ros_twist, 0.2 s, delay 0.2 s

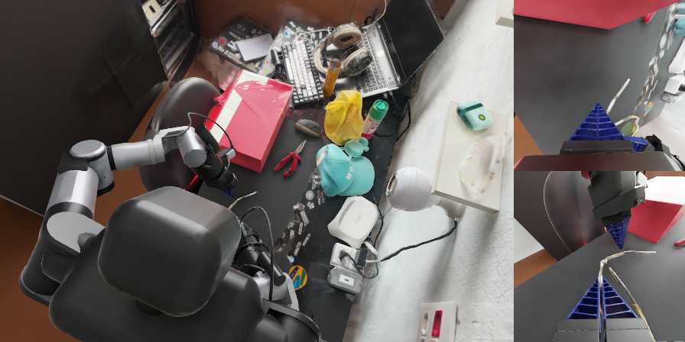R 258 29 69, 52 70 -48, 78 -62 -7, 6. L 369 73 52, 1 -43 -90, 1 -90 43, 0. Camera 32 -161 1138, 38 16 -91, 39 -92 0

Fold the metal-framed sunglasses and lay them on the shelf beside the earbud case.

right_twist: {linear: {x: 0.000, y: 0.000, z: 0.000}, angular: {x: 0.00, y: 0.00, z: 0.00}}
right_gripper: {position: 0.000}
left_twist: {linear: {x: -0.118, y: -0.165, z: -0.008}, angular: {x: -0.01, y: 0.01, z: -0.02}}
left_gripper: {position: 0.000}
